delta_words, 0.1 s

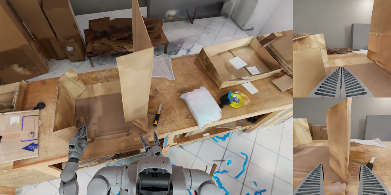R 30 1182 438, -32 23 92, 94 0 33, 95. L -409 1072 462, 0 20 98, 100 -1 1, 0. Camera 1309, 1 84 55, 100 -2 0

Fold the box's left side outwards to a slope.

R right 10 up 4 near 11 tipright 1 open 1 L left 8 up 1 near 1 tipnear 1 ccw 1
